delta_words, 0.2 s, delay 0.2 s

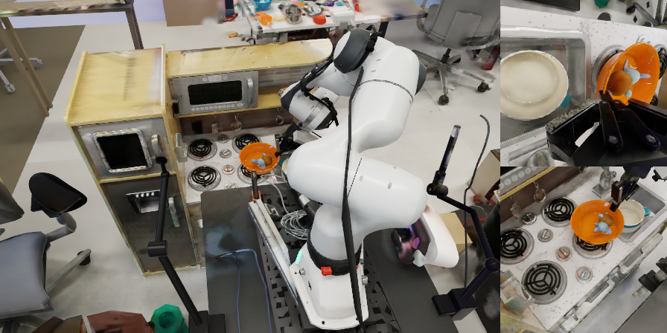R 111 1026 1002, -51 85 -9, -84 -52 -14, 3. Camera 1169, 0 74 67, 100 0 0

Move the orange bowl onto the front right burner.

R left 1 down 15 away 1 tipaway 0 close 3
